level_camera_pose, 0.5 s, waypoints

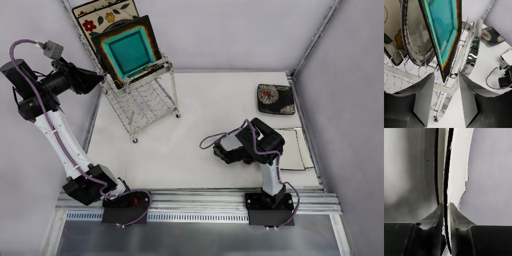R 324 926 368, 86 36 35, 36 -93 7, 9. L -324 517 493, 64 11 76, 76 -20 -62, 38. Camera 969, -1 87 49, 100 1 0
R581732342586536535536407507009 L419629373564511576576480438038

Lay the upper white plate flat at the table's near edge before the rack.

R552725344550527582514404523000
